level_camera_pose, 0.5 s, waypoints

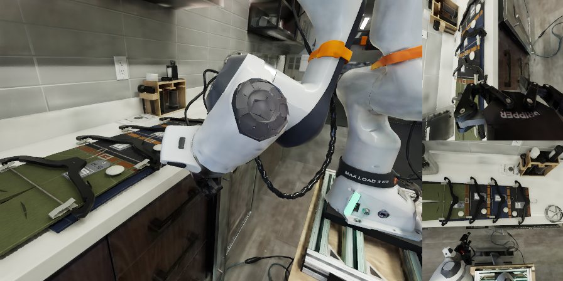R -51 278 450, -31 67 68, 63 68 -38, 88. Camera 523, 1 37 93, 100 -3 0
R487569363469567568563568462088

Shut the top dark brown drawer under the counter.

R488569362469567568563568462088
